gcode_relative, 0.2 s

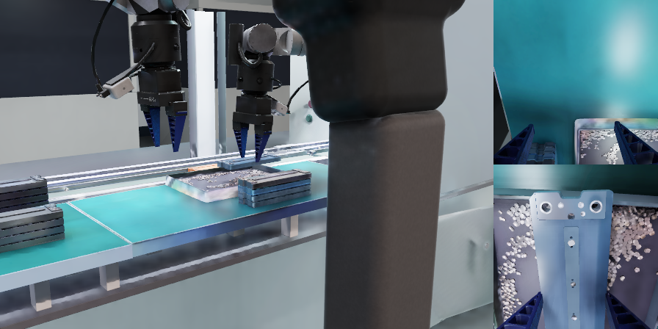R 356 -44 62, 1 1 -100, -100 -4 -1, 53. L 261 244 135, 0 -1 -100, 100 0 0, 71. Camera -598 707 298, 77 -60 -21, -61 -79 0

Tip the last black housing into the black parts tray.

T1 G91 G1 X6.6 Y20.7 Z0.7 A-0.1 B-6.5 C-2.7 S40.3
T2 G91 G1 X0.0 Y0.0 Z0.0 A0.0 B0.0 C0.0 S71.8
